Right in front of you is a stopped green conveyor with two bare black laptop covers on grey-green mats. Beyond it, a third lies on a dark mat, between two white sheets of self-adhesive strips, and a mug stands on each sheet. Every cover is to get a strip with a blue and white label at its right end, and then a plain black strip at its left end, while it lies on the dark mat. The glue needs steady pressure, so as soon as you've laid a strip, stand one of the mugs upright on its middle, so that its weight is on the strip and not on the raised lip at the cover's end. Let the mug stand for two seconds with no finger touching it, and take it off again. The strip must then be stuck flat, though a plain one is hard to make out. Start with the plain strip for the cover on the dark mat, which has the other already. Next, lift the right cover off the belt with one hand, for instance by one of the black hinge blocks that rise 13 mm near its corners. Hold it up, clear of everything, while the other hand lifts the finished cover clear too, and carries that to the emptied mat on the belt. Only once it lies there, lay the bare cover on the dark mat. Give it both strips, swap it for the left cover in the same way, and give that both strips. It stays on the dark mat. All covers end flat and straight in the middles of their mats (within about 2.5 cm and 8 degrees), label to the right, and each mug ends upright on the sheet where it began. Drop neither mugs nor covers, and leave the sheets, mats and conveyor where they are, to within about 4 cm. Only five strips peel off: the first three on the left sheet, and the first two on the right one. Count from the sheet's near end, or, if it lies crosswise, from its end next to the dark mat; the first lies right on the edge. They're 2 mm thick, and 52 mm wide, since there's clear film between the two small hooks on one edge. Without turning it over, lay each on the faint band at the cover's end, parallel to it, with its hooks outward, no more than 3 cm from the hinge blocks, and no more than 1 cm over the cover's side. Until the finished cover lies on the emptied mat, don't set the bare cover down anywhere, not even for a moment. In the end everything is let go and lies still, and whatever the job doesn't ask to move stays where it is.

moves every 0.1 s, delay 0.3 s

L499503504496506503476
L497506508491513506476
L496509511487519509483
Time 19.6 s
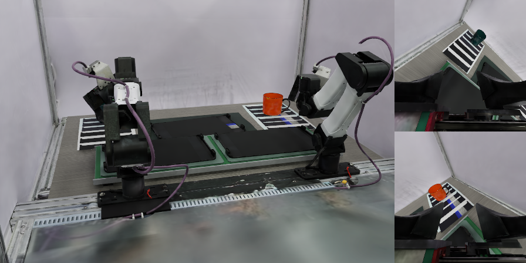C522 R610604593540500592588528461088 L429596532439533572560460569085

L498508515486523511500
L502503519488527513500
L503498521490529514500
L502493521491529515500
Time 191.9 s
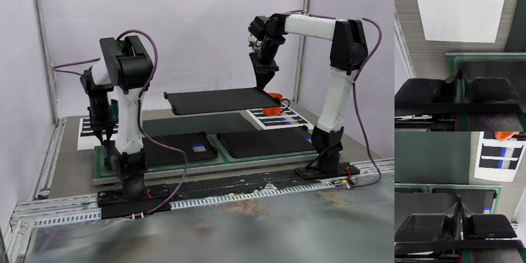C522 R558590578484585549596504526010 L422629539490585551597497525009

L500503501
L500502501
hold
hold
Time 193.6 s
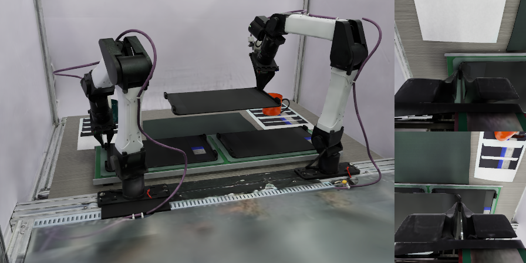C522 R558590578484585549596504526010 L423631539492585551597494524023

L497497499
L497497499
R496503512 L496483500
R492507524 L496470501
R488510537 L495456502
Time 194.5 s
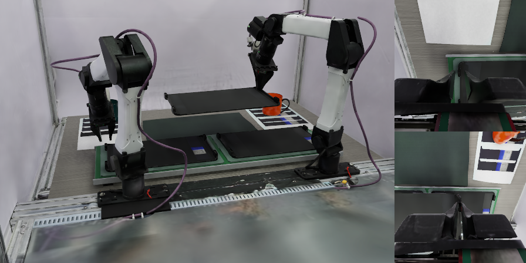C522 R557592585486586549597501525010 L421621541492585552597494524024

R478511548501498504491 L498487503492515505532
R478513550501499504491 L497495509492518506505
R480516549500499503491 L497500513492519507500
R480515548500498503491 L496503515492520507500
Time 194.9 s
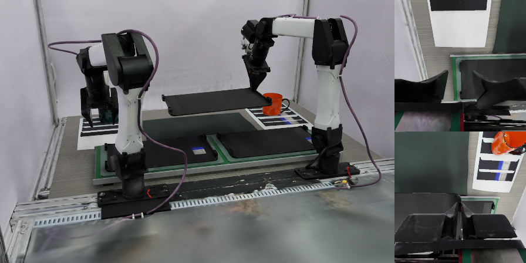C522 R552596600487586550597501524010 L420611543493586551598498518066

R480515549500498503491 L495503517493520508500
R480515548500498503491 L493503518493520508500
R481516547499498502491 L493504518494520509500
R483520544498498502491 L493504518494521508500
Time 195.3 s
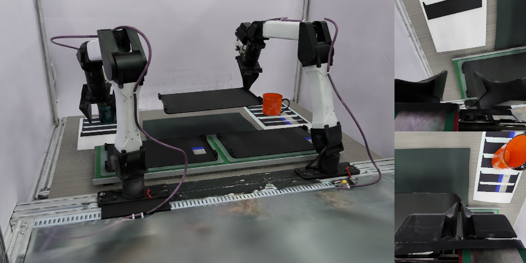C522 R547600614486585550597502524010 L418611549497589546600502501068

R485524540497498501491 L494504518494521508500
R487528536495498500491 L493504518494521508500
R490537528495499500491 L494505519494521508500
R492545520495499500491 L494505518493521509500
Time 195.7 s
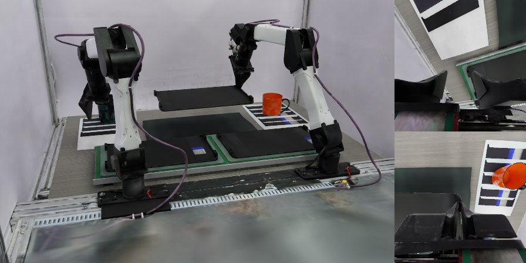C522 R541603630484583553597503525010 L416613555500591542598507484068

R496552512494499499491 L494505518493520508500
R495554510496498501491 L494505518493521509500
R494559510497499502491 L494506519492522508500
R496557506497499502491 L495505516493520508500
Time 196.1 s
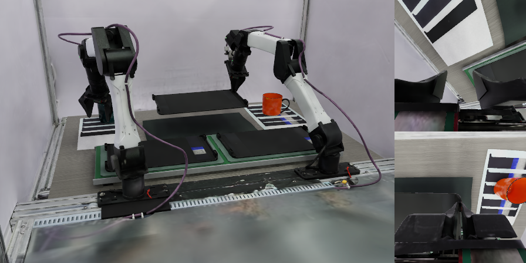C522 R540611636486585551597502525010 L414614561501592538594512468068

R496548506 L494506518492523508500
R493541508502499504491 L493507519491525509500
R493531508502499504491 L492507524490527510500
R495520506501499503491 L492509525489529510500
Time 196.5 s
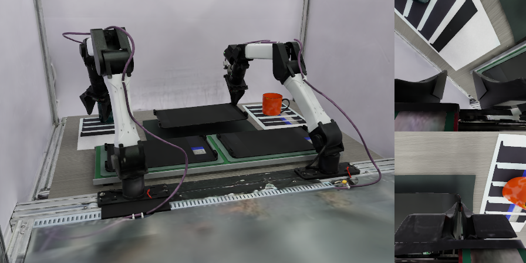C522 R540626636487587548597501525010 L411615568502594533586515452068

R495508506502499504491 L493511523488529510500
R495507505501499503491 L493511521488530510500
R497509502 L492512519488530510500
R498509500 L493513519487530510500
